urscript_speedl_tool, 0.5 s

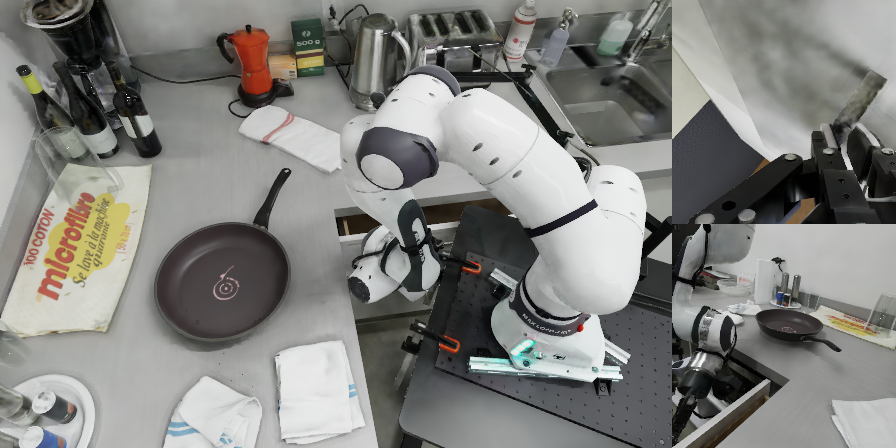R 286 1051 692, 69 39 61, -7 -80 59, 14. Camera 976, 0 81 59, 100 0 0

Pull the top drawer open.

speedl(in_tool([-0.001, 0.025, -0.042, 0.02, 0.04, 0.01]), a=5)
rq_move(174)
